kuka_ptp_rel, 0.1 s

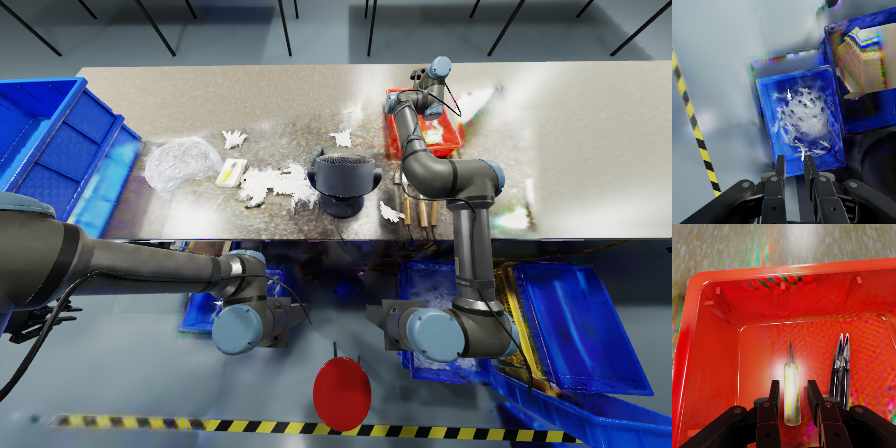R joints -89 -164 -23 -55 91 -1, 1017 -358 59, 50 2 -87, 3 -100 -1, 30. L joints 11 -109 -101 -61 91 23, 17 838 106, 0 -1 -100, 98 -22 0, 22. Camera 77 -6 758, 37 2 -93, 2 -100 -1

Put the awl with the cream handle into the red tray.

R: PTP_REL {A1 0.01, A2 1.18, A3 -1.54, A4 0.32, A5 0.03, A6 -0.01}
R: GRIP(30.8)
L: GRIP(22.0)
